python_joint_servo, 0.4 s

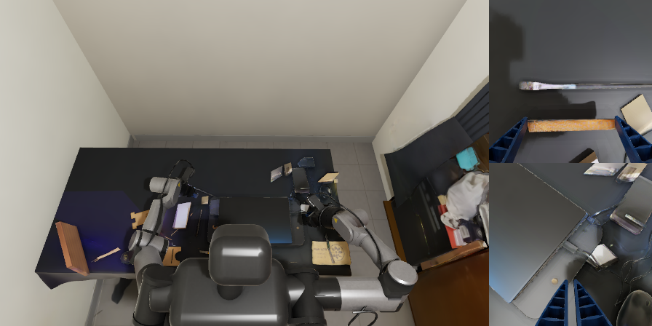R joints 0 -93 13 -112 83 -38 63, 368 -334 158, 40 35 -85, 66 -75 0, 6. L joints -44 30 -13 -61 -138 -68 -74, 537 252 46, 38 -16 -91, -41 -91 -1, 90. Camera -96 -41 1402, 51 0 -86, 1 -100 0
right.servo_j([0.006, -1.617, 0.234, -1.952, 1.449, -0.659, 1.099])
right.gripper.move(0.006)
left.servo_j([-0.764, 0.526, -0.225, -1.072, -2.402, -1.195, -1.284])
left.gripper.move(0.090)

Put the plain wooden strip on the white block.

left.servo_j([-0.719, 0.553, -0.215, -1.169, -2.389, -1.233, -1.296])
left.gripper.move(0.078)
